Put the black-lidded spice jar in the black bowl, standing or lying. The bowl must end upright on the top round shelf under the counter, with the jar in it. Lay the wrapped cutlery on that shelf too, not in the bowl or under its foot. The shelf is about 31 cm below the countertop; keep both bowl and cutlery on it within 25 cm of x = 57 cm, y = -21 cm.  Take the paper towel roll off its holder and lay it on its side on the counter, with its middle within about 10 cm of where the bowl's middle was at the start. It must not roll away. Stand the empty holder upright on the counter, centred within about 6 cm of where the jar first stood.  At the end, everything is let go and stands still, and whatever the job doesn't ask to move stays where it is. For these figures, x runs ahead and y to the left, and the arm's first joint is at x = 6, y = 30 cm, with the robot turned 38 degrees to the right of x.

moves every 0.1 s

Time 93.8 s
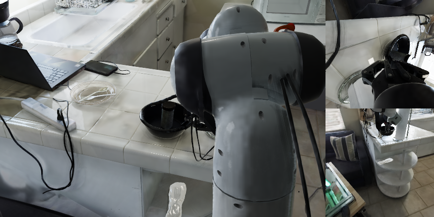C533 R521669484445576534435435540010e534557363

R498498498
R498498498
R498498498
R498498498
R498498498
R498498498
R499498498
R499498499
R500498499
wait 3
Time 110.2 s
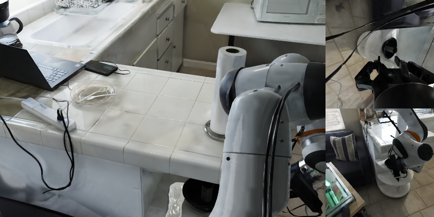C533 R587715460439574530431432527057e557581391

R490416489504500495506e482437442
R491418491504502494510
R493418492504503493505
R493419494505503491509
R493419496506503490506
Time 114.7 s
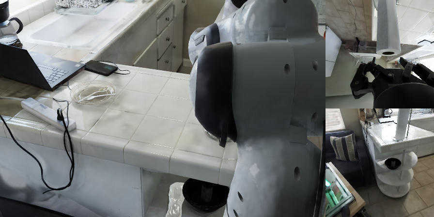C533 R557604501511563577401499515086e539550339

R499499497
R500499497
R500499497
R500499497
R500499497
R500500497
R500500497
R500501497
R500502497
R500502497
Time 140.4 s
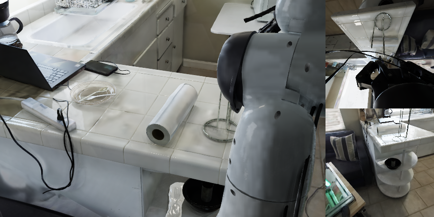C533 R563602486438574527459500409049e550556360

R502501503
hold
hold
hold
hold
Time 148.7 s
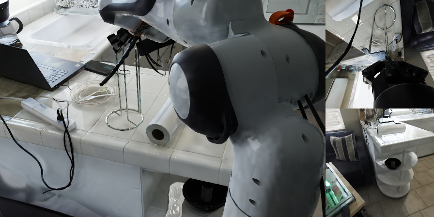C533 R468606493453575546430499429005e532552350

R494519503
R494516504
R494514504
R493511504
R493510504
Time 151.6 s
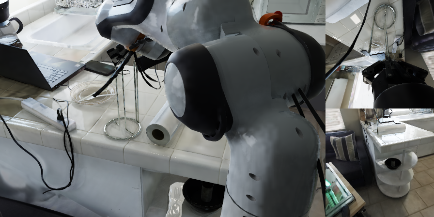C533 R467616494452574547430499429005e531553352

R500502499500500499540
R501501499500500499540
R501500499500500499540
R501503498500500499533
R501506497499500499525
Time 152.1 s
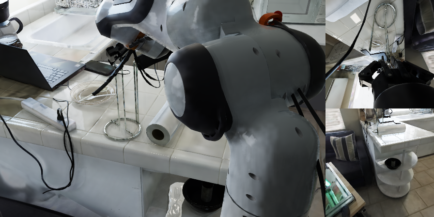C533 R467615495451574547430500429035e531553352

R501506497499500499516
R501506497499500499508
R502506497
R501504497
R501502498
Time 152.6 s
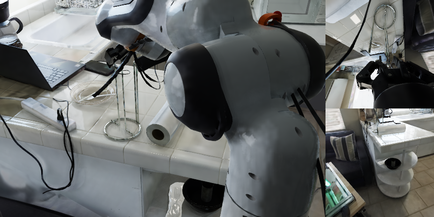C533 R467617494452574546430499429048e531553353

hold
hold
hold
hold
R506491494
R512482488
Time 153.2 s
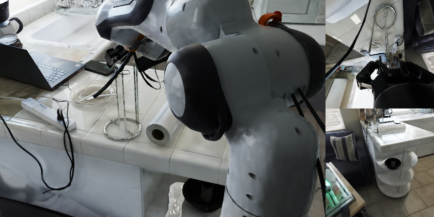C533 R467617494452574546430500428048e531553352

R520470481
R527462473
R531458468
R532458466
R529463468
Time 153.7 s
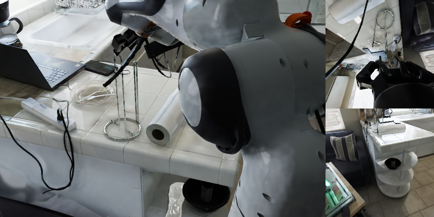C533 R475602487452574548430501428048e535551342

R526469471
R520479477
R516486482
R510494488
R507498492
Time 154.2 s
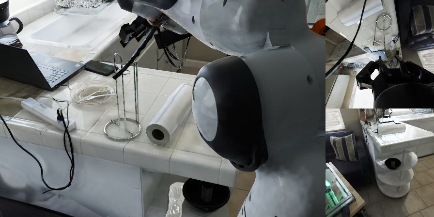C533 R480594481452574548430501428048e539550334

R505501495
R504501496
R504501497
R504500497
R504499497
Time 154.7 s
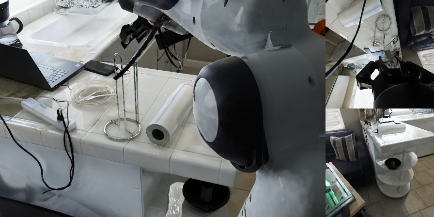C533 R481595480452574547430500429048e539550334

R503499498
R502499499
hold
hold
hold
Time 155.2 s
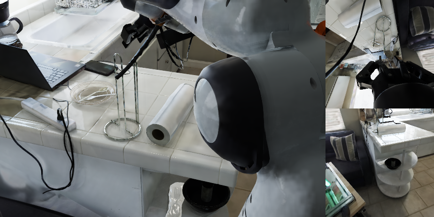C533 R481594480452574547430499429048e539550333

hold
hold
hold
hold
hold
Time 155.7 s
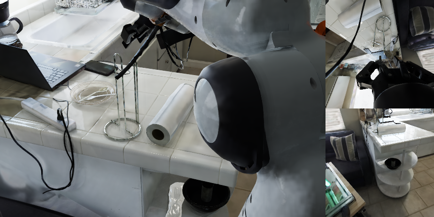C533 R481594480452574546430499429048e539550333

hold
hold
hold
hold
hold
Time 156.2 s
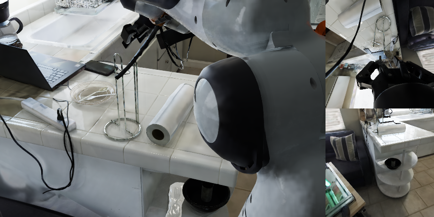C533 R481594480452574546430499429048e539550333

done
